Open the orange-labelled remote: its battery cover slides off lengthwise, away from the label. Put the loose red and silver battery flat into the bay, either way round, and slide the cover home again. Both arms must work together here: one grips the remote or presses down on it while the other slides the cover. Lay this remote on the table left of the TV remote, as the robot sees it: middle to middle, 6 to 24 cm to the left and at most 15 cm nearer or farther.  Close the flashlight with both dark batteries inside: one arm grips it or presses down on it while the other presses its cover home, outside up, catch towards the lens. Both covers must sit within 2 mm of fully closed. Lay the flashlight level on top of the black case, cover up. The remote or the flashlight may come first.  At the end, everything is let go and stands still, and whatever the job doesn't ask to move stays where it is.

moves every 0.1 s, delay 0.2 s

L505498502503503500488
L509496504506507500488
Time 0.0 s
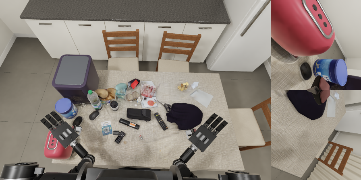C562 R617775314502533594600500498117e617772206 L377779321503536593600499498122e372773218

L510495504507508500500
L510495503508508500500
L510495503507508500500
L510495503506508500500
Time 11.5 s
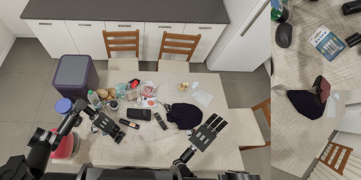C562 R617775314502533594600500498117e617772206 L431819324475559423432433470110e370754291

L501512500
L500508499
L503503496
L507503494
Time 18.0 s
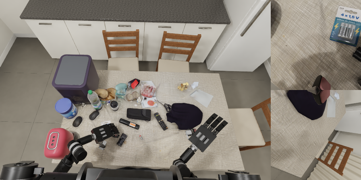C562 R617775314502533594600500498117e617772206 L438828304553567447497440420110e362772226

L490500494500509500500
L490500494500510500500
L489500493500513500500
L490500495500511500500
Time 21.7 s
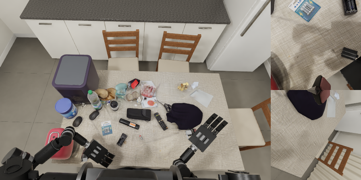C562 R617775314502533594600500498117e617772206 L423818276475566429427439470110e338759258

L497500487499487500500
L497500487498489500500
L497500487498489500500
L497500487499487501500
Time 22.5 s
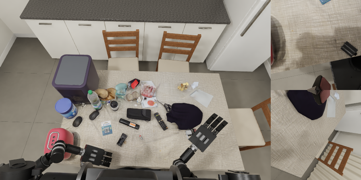C562 R617775314502533594600500498117e617772206 L421818266502563422444436447110e328757235

L497501487499489501500
L498500486499487501500
L498500487499488500500
L497502487498489500500
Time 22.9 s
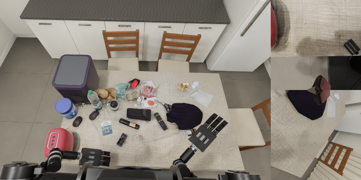C562 R617775314502533594600500498117e617772206 L419818260517561423455435439110e327755220

L497503486498488501500e508492462
L498503488499490501500e511494465
L500507491499494500500
L500512495
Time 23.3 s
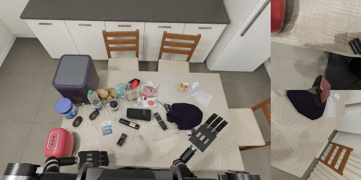C562 R617775314502533594600500498117e617772206 L418818256531560426468434433110e327751207

L500514497499498500500
L500513498
L500511498
L500509499e507502494
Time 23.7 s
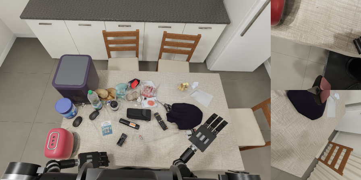C562 R617775314502533594600500498117e617772206 L418823254534559427471433432110e329751202

L500506501500501500500e506503498
L500503502500503499500
L499502506500509500500
L498500509500514500500
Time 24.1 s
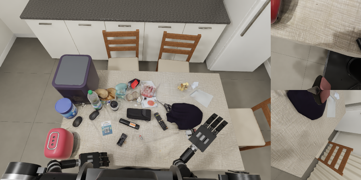C562 R617775314502533594600500498117e617772206 L418827254533559427470433432110e331752203

L499499512500515500500
L499500513500515500500
L501500514501516500500
L502500514500516500500e510513533
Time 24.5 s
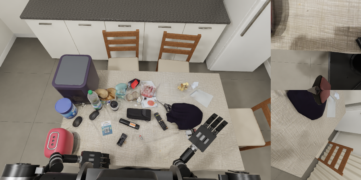C562 R617775314502533594600500498117e617772206 L417827257517559421456433440110e330756215

L503499514500516500500e513513533
L504499514500515500500
L505500514500515500500
L506499513500515500500
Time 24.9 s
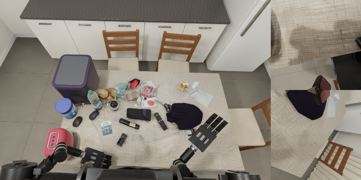C562 R617775314502533594600500498117e617772206 L418827262496559419443433453110e335761230

L504499508501509499500
L503499506501505499500
L502499504500506500500
L503493503500503500500
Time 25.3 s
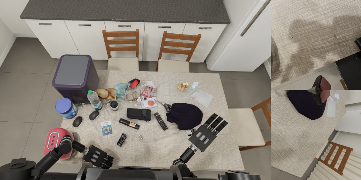C562 R617775314502533594600500498117e617772206 L420827266482559422435433464110e339763241

L503486500
L508479497
L512473495
L508484497
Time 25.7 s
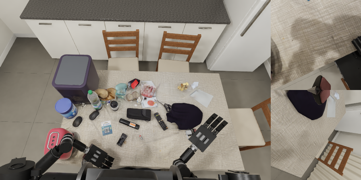C562 R617775314502533594600500498117e617772206 L422823266479559422434433467110e340764244

L502497500
hold
hold
L499500496500495500500
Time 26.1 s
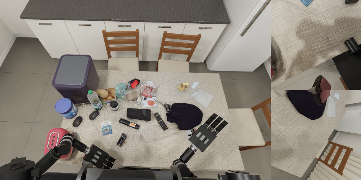C562 R617775314502533594600500498117e617772206 L424817265479559422434433467110e341764244

L497501491500489500500
L495502487500486500500
L495501486500485500500
L496501490499491501500
L497504491499491501500
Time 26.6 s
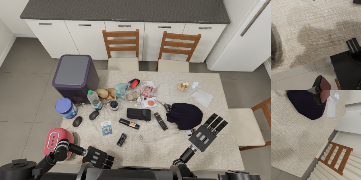C562 R617775314502533594600500498117e617772206 L423817262494560420440433455110e337762235

L497506490500487500500e499494462
L497505490500492500500e502496470
L499508494500497500500
L499512498
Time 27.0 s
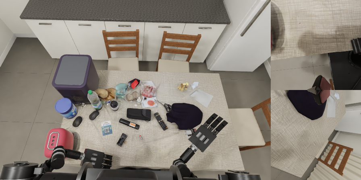C562 R617775314502533594600500498117e617772206 L421819258506559420449433447110e334760223

L500513498499498500500
L500511498
L500509498
L500509499e507502494
